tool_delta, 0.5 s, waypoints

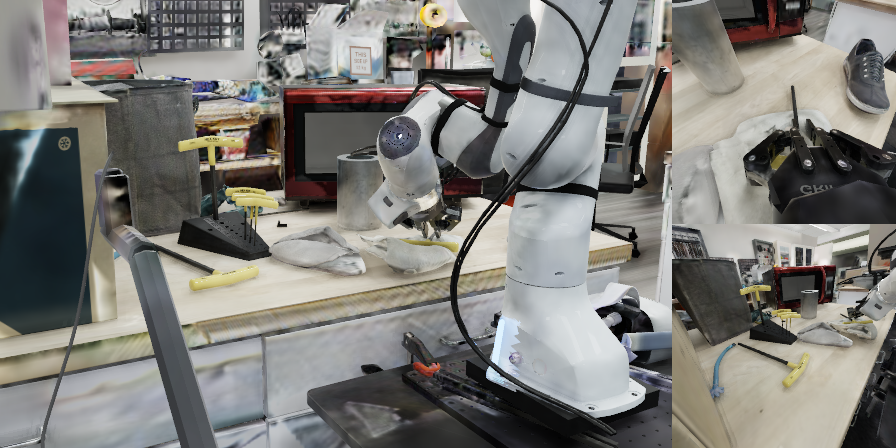R 186 373 1390, 26 63 73, 95 -3 -31, 22. Camera 415, 0 25 97, 100 0 0

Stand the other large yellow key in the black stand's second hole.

R491496503503499501501
